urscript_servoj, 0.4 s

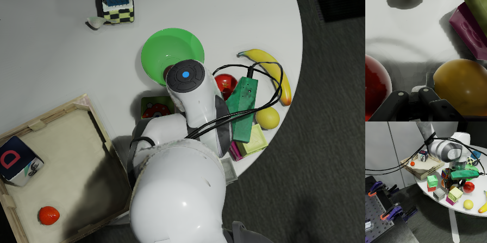R joints 4 47 -21 -109 6 149 -71, 552 -214 20, -14 -19 -97, -81 59 0, 58. Camera 348 -27 1070, 24 -11 -96, -42 -91 0
servoj([0.0729, 0.8173, -0.3707, -1.9059, 0.1076, 2.5934, -1.2316])
rq_move(88)

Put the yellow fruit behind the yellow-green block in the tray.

servoj([0.1015, 0.7626, -0.3939, -1.9234, 0.0962, 2.5484, -1.2274])
rq_move(203)
